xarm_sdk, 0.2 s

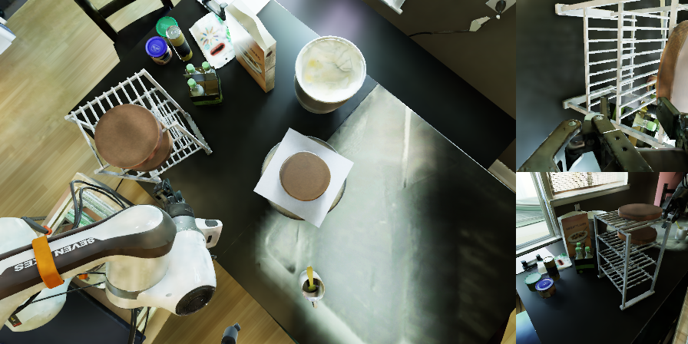R 310 -137 299, 25 67 -70, 29 64 71, 50. Camera 430 -375 968, 7 9 -99, 54 -84 -4
arm.set_servo_cartesian([310.2, -136.9, 299.0, 134.5, -2.1, 157.5])
arm.set_gripper_position(479)

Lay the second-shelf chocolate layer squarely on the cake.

arm.set_servo_cartesian([308.4, -119.3, 299.5, 122.6, -0.7, 153.4])
arm.set_gripper_position(482)
